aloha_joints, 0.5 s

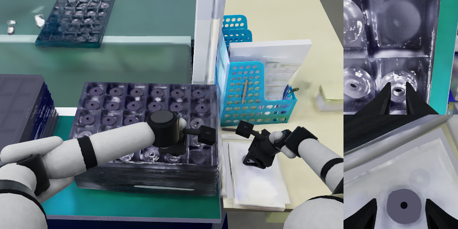R joints -37 34 -49 -55 11 10 -47, 521 -228 62, 19 42 -89, 91 -42 -1, 50. L joints -43 21 -64 -99 -27 58 -68, 458 2 176, 8 -9 -99, -99 5 -9, 15. Camera -46 -13 949, 63 3 -77, 4 -100 -1
[-0.755, 0.373, -1.112, -1.733, -0.470, 1.020, -1.186, 0.17, -0.652, 0.589, -0.861, -0.958, 0.200, 0.172, -0.818, 0.55]

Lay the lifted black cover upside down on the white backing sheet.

[-0.500, 0.618, -0.688, -1.924, -0.110, 0.587, -1.183, 0.10, -0.559, 0.926, -0.795, -1.235, 0.701, -0.155, -0.993, 0.61]
